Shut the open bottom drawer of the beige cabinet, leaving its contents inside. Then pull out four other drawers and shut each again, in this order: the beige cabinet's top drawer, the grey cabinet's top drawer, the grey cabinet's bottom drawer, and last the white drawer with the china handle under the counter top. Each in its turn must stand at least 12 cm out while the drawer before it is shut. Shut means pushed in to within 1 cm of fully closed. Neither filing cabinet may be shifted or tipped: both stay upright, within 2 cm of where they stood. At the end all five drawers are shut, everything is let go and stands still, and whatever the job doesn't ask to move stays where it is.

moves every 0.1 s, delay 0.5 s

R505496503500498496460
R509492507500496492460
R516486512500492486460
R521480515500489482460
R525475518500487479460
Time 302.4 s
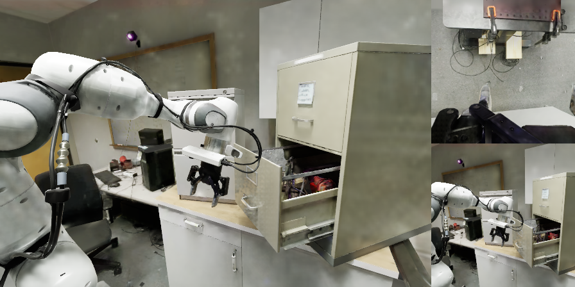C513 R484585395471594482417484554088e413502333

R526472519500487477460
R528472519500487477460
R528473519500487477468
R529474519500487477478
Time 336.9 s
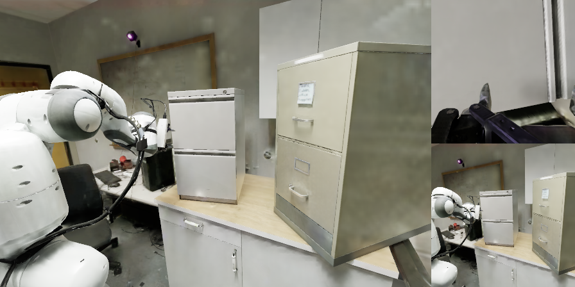C513 R439556513547535581483594470088e410504353

R501542501
R500533501
R500527502
R499522503
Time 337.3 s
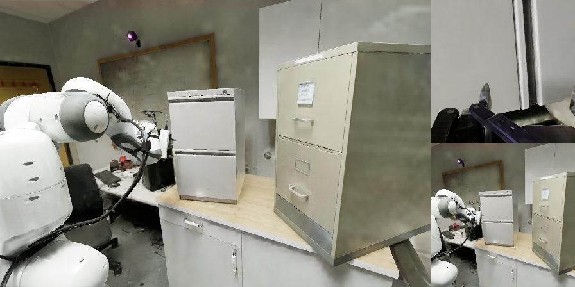C513 R440569514547535581482594469088e412505358

R499519504
R499515503
R499513503
R499512503
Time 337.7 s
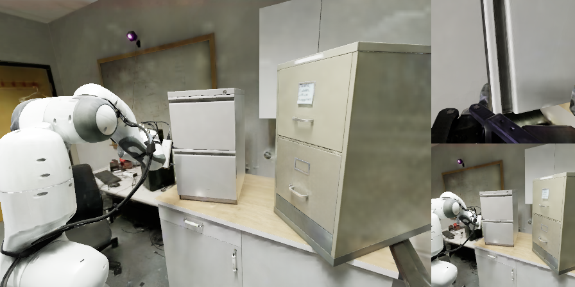C513 R441580515548536580482593469088e413507363

R499512503
R499512503
R499512503
R499511503
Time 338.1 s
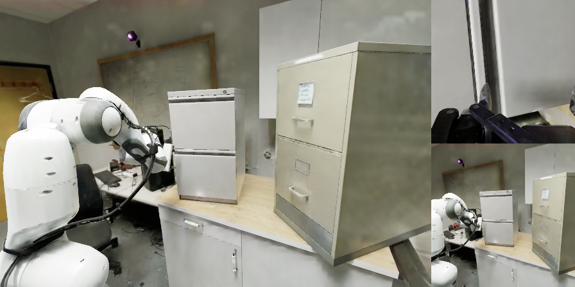C513 R441584517548536580482593469088e414508366

R499509502
R499506500
R498505499
R498504498
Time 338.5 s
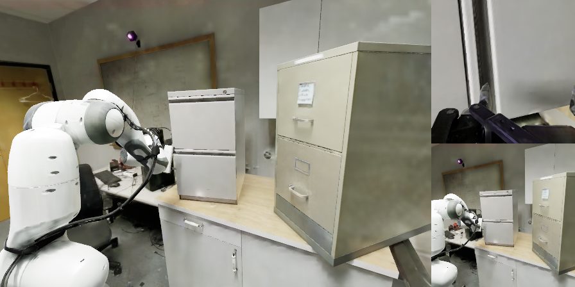C513 R441587518548536580482593469088e415509368

R498504498
R498504497
R498504497
R499503497
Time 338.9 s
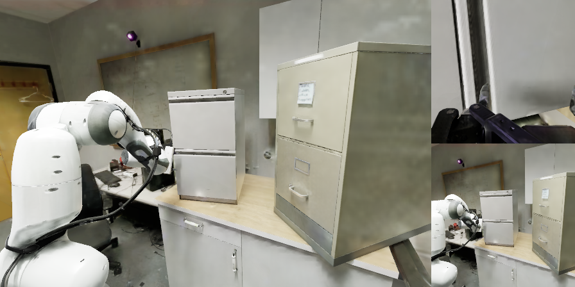C513 R441588519548536580482593469088e415510370

R499502497
R499502497
R499501497
R499501497
R500501497
R500500498
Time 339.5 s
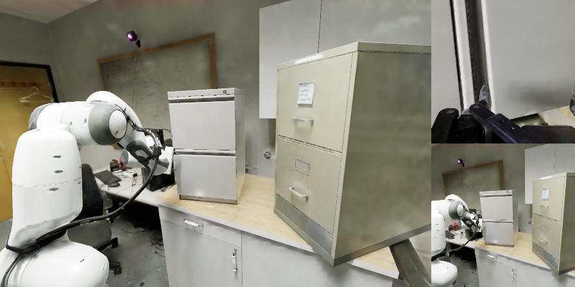C513 R441589519548536580482593469088e415510370

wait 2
R500499498
R501499498
R501499498
R501498499
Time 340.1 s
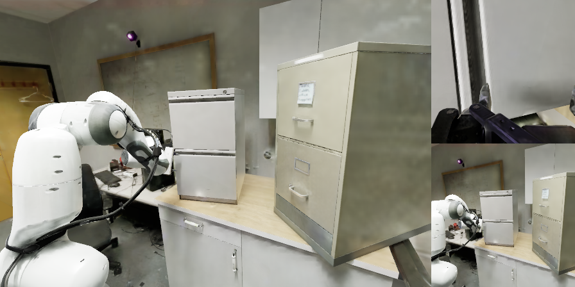C513 R441589519547537580481593468088e415510370

R501498499
R501499499
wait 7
R502500505
R503499510
R504499514
R504499519
R504501522
R504503523
R504505523
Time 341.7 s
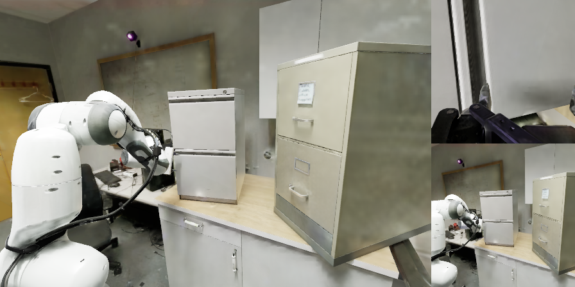C513 R441589519547537580481593468088e415510370

R504505523
R503505522
R503505521
R503506520
